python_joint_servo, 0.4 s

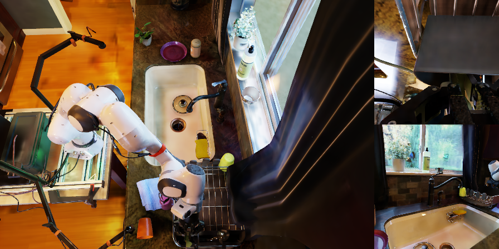R joints -11 32 -29 -98 -35 141 82, 544 -514 157, -8 -64 -76, 100 -6 -6, 16. Camera 522 -549 1284, 3 45 -89, 100 -3 2
arm.servo_j([-0.197, 0.562, -0.500, -1.715, -0.609, 2.459, 1.434])
arm.gripper.move(0.016)

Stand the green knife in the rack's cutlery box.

arm.servo_j([-0.200, 0.578, -0.504, -1.699, -0.605, 2.464, 1.432])
arm.gripper.move(0.000)
